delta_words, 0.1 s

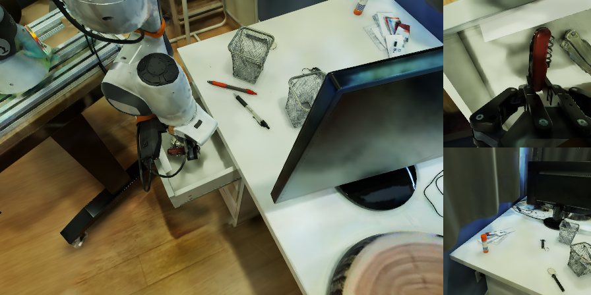R -70 714 359, 12 99 5, -17 -3 99, 21. Camera 626, 0 89 45, 100 -1 0

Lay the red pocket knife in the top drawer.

R right 5 down 19 near 3 tipnear 1 ccw 1 tipright 2 close 20
